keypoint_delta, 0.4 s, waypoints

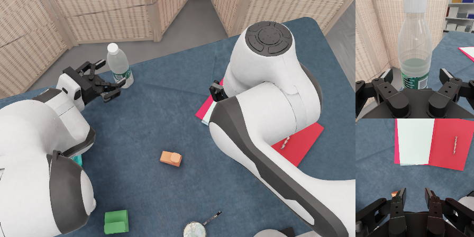R 132 749 262, -1 100 0, 85 1 -53, 35. L -203 935 460, 62 34 70, 75 0 -67, 85. Camera 1050, 0 95 31, 100 0 0

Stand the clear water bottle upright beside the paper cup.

R500500500504500498496500502 L516509520501500501500500501
